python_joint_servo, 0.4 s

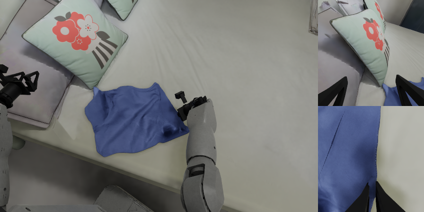R joints -47 3 53 23 4 -30 55, 663 77 20, -7 42 -91, 90 -37 -24, 9. L joints -25 9 50 -117 35 37 13, 359 645 326, 89 31 -33, 39 -89 24, 74. Torso joints -386. Base. Camera 238 -68 1109, 34 22 -91, 55 -84 0
right.servo_j([-0.817, 0.046, 0.919, 0.395, 0.078, -0.516, 0.966])
right.gripper.move(0.009)
left.servo_j([-0.444, 0.156, 0.878, -2.034, 0.612, 0.652, 0.235])
left.gripper.move(0.074)
torso.move(-0.386)
base.move(0.000, 0.000, 0.000)

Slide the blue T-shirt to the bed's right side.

right.servo_j([-0.811, 0.042, 0.920, 0.411, 0.078, -0.528, 0.965])
right.gripper.move(0.000)
left.gripper.move(0.073)
